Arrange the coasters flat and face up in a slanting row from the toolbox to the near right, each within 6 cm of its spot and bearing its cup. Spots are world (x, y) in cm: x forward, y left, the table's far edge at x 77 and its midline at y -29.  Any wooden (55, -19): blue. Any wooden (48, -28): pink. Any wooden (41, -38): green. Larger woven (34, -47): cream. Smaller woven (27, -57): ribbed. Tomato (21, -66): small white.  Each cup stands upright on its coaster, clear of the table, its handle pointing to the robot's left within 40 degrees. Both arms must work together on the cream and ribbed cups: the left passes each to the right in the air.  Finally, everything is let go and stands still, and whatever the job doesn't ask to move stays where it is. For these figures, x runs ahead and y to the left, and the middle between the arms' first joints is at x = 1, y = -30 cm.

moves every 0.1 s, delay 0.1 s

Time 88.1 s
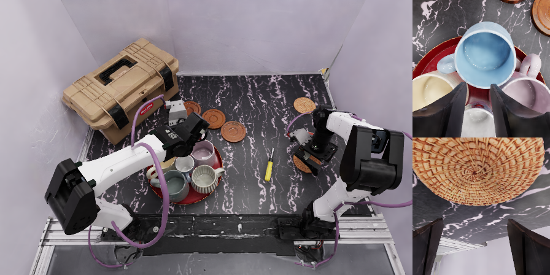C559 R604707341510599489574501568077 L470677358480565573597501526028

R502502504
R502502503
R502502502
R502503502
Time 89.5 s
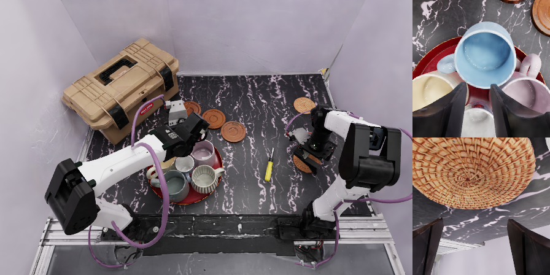C559 R605709342513599489574498567077 L470677358480565573597501526028

R496521493
R491513502499501501500
R486507508500504500500
R481503509500506500500
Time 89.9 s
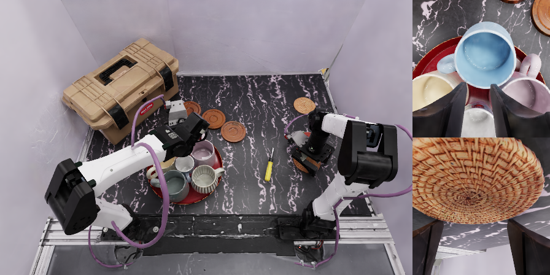C559 R604712342513598487574499567077 L470677358480565573597501526028

R478501511500509501500
R477502509500512501500
R476502506499514502500
R475502505499514503500
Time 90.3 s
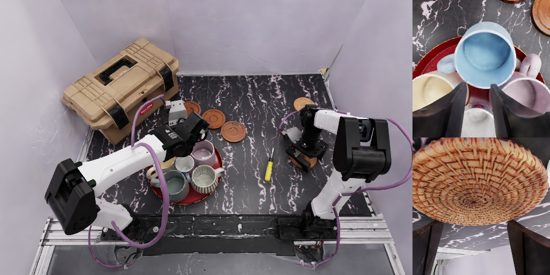C559 R598712347515598487580495560077 L470677358480565573597501526028

R474502506499515503500
R474503507498515504500
R474503508498516504500
R475503508498516504500
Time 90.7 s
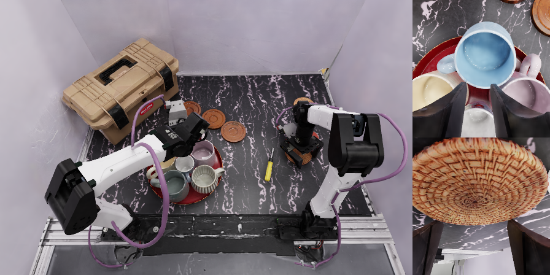C559 R593712351514598486587495550077 L470677358480565573597501526028

R476503509498515504500
R477503511498514504500
R478503513498513505500
R480503514498510505500
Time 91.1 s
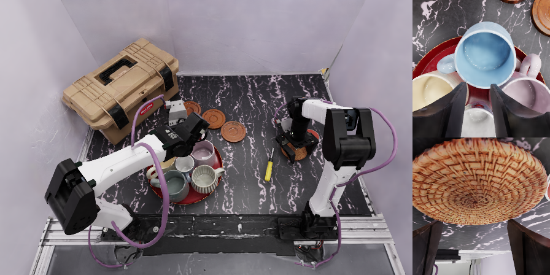C559 R589712355513598485591494540077 L470677358480565573597501526028

R482503515499507505500
R484503516499501505500
R486504517499496504500
R488504518498489504500
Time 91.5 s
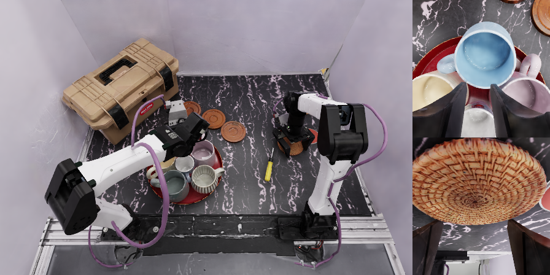C559 R585712362512598485593495537078 L470677358480565573597501526028

R489504518498483504500
R490504518498477504500
R491504518498472504500
R491504517499470504500
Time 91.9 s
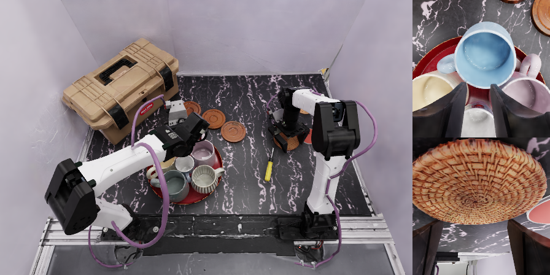C559 R583712367514598486586495551078 L470677358480565573597501526028

R491504517499468504500
R491504517499468504500
R490505518499468504500
R489505518500468504500
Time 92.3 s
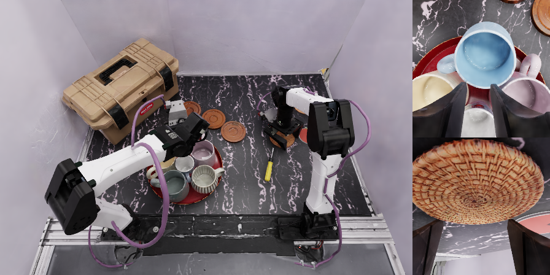C559 R581711372516598490569496572078 L470677358480565573597501526028

R487505517500467504500
R486504515500467504500
R485503514500467504500
R483503513500467504500
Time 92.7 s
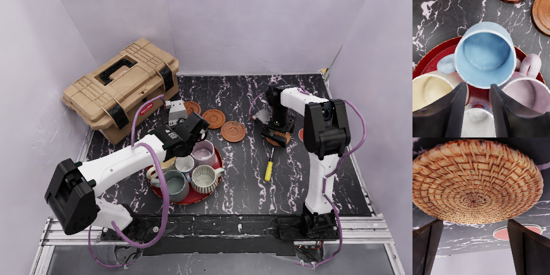C559 R578711376518598494546497589078 L470677358480565573597501526028

R482503512500467504500
R480503511500467505500
R478503510500467505500
R476503508500467506500
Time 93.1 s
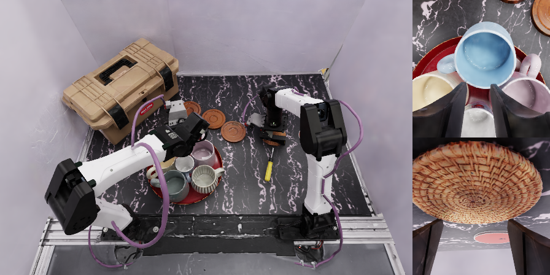C559 R575711379521598498516499599078 L470677358480565573597501526028

R472503507500466507500
R469503504500466508500
R467503502500466508500
R467502498499468508500
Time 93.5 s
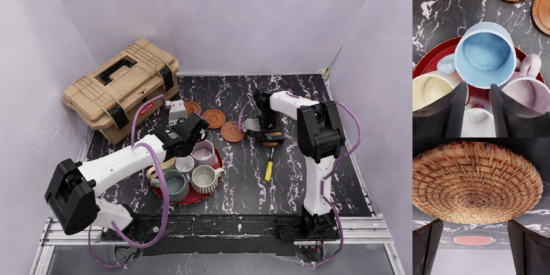C559 R569712380520598503487500599078 L470677358480565573597501526028

R467503495499470509500
R473502494499477508500
R476502493498481508500
R478502492498484508500
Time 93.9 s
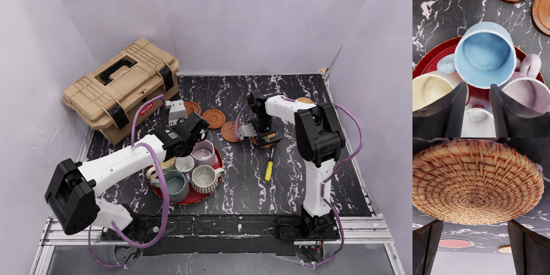C559 R564712381518598507469499595078 L470677358480565573597501526028

R480502491498485507500
R482502490498487507500
R483497492497490507500
R486492493497493507500
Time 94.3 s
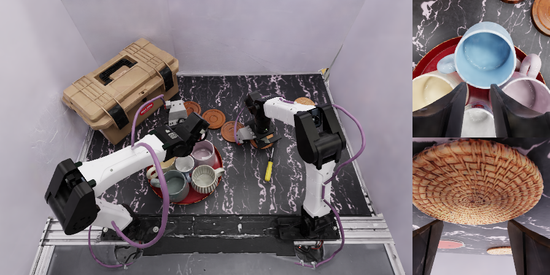C559 R562712380517598509460499592078 L470677358480565573597501526028

R488492493497495506500
R489492493497496506500
R490493493497496506500
R491493494498497505500
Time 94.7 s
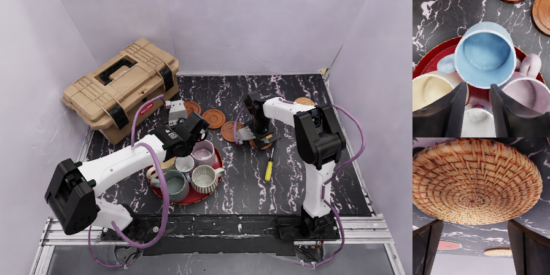C559 R561712380515599508458499591078 L470677358480565573597501526028

R492493494498497505500
R492493494498497505500
R493493495498497505500
R495494496499498503500
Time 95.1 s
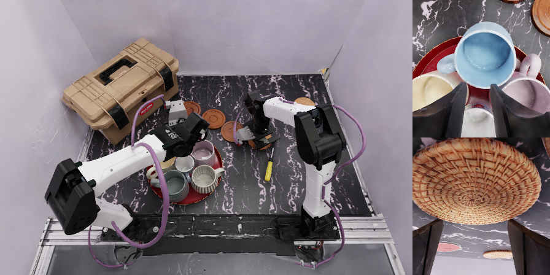C559 R559711379512599506457500590078 L470677358480565573597501526028

R499495499
R501497500
R503500501
R503500501
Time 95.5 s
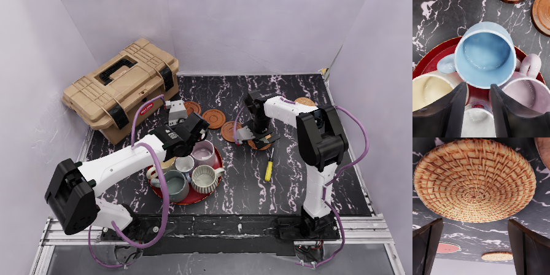C559 R558710378510599506456499590078 L470677358480565573597501526028

R503500501
R502500501
R502500501
R502500501
R502501501
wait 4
R502490501500501500500
R503480500500503501500
R508475501499510504500
R512471502498517507500
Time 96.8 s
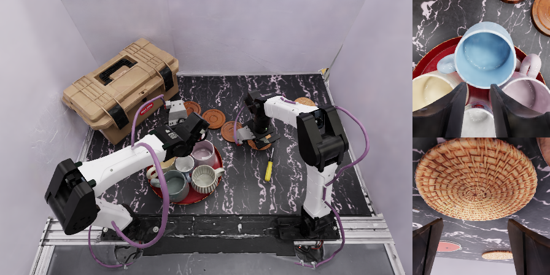C559 R559706379510599506458499591078 L470677358480565573597501526028

R517475503497523510513
R519482499495526511513
R517488495494527513510
R513490494495527514500
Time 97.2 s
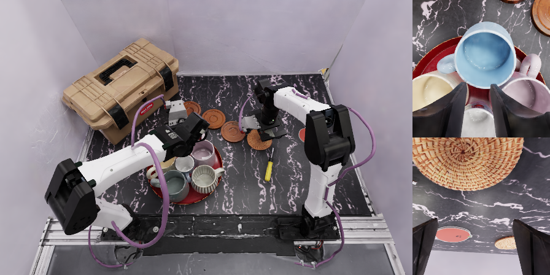C559 R566701381505600505477496597090 L470677358480565573597501526028

R511492496496527515500
R511492498497528515500
R511491500499528515500
R510490501500528516500
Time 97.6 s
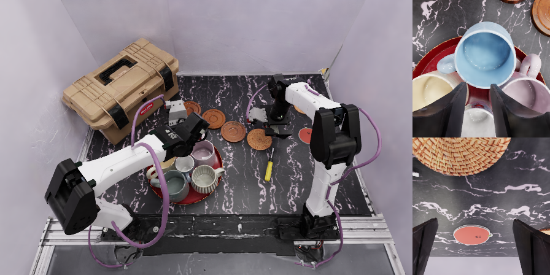C559 R572700381495600503503498600090 L470677358480565573597501526028

R509490502501528516500
R509489503503527516500
R508490505504527516500
R508491506505527516500
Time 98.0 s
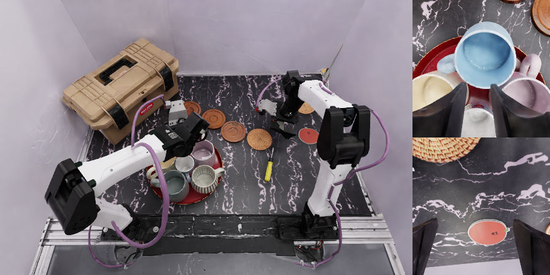C559 R578697380486599506529498596090 L470677358480565573597501526028

R508494505505527516500
R509497505505527515500
R509497506507527515500
R509496508508527514500
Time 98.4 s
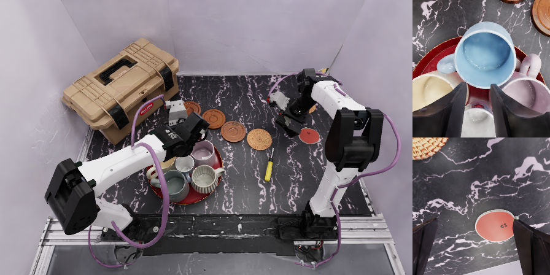C559 R583696381480597515553498585090 L470677358480565573597501526028

R509495510510527514500
R510494512511527514500
R511495513511527513500
R512496514512527513500
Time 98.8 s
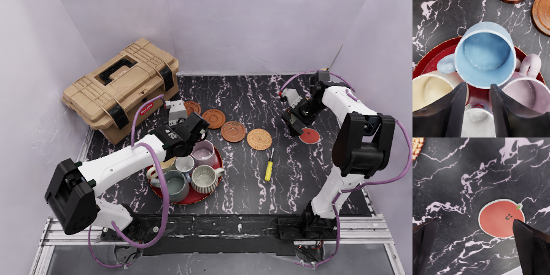C559 R589696380478594527573498568090 L470677358480565573597501526028

R512496515513527512500
R512496515514527511500
R513494517515527510500
R514493519516527509500
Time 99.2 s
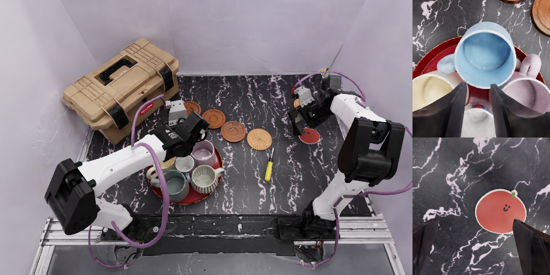C559 R594696381481589540588498547090 L470677358480565573597501526028

R516494519516527508500
R519495519516527507500
R521496519516528505500
R523497519517528503500
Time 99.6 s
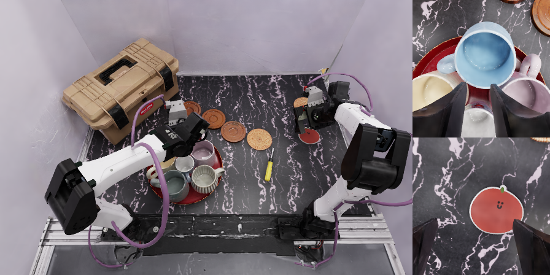C559 R598697382488584553597500523090 L470677358480565573597501526028

R524498519517528502500
R524499519517526501500
R521497519515521500500
R517498518513515500500
